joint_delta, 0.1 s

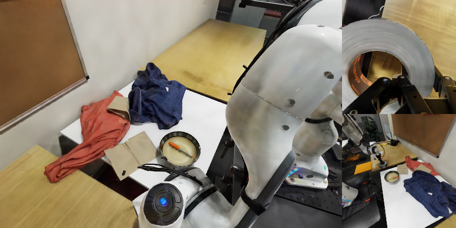R joints 37 40 6 -116 -11 156 44, 432 404 62, 1 0 -100, -10 99 0, 37. Camera 408 506 719, 15 -71 -69, -96 -28 8

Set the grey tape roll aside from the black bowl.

R527551503608510437522463
